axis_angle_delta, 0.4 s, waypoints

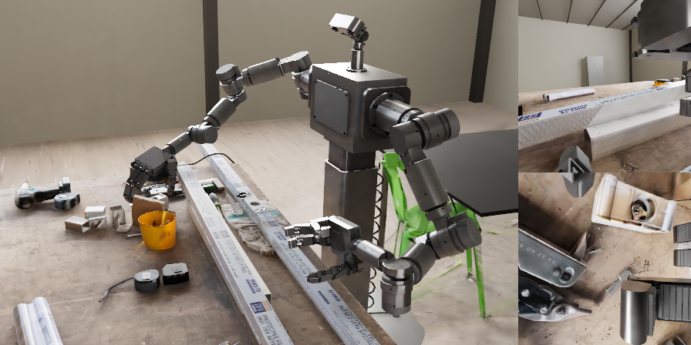R 625 -321 59, -4 -1 -100, -100 -5 4, 111, tips -59 -35 151, -96 -160 147, -73 -181 144, -6 -90 64. L 367 427 130, 93 1 -36, 13 -94 32, 129, tips -62 47 146, -94 192 126, -74 219 119, -11 105 32. Camera 943 1678 861, -32 -88 -34, -94 34 0

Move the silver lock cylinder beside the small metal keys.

right position: -0.2 0.0 -1.1; rotation: -0.43 -0.09 0.90 0.2; gripper: 11.3; thumb: 0.0 0.0 0.0; index: 0.0 0.0 0.0; middle: 0.0 0.0 0.0; ring: 0.0 0.0 0.0
left rotation: -0.16 -0.21 -0.97 0.1; thumb: 0.0 0.0 0.0; index: 0.0 0.0 0.0
